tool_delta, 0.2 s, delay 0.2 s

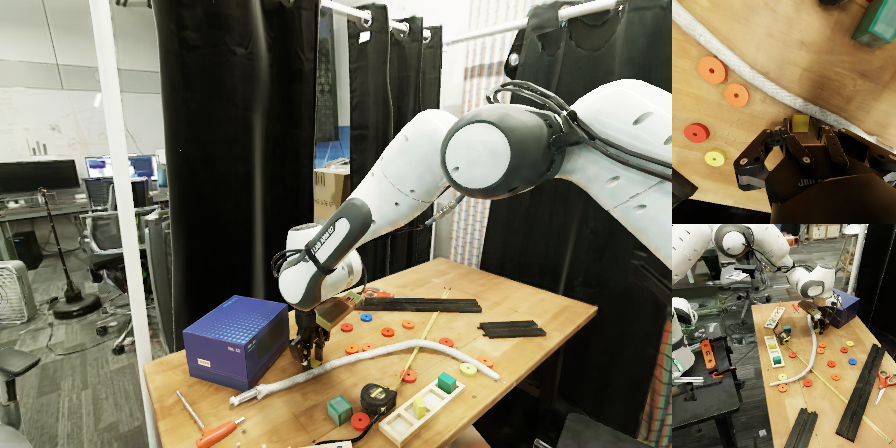R -72 530 702, 2 100 -1, -56 0 -83, 40. Camera 541, -1 25 97, 100 3 0

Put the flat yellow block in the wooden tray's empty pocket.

R495502506500497500501
